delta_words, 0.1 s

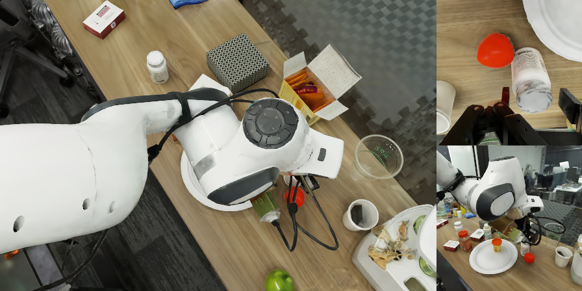R 169 752 260, 30 94 15, -45 0 89, 54. Camera 833, 0 93 38, 100 0 0

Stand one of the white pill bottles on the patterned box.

R right 3 down 2 away 1 tipaway 0 close 41
